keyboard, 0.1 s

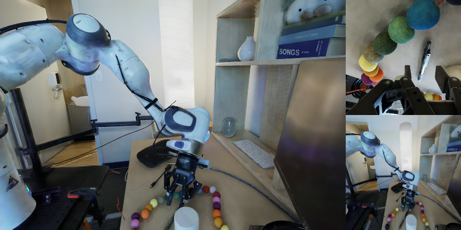R -7 438 445, -33 78 -54, 86 1 -51, 39. Camera 456, -1 28 96, 100 3 0

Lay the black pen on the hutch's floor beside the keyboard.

> f3
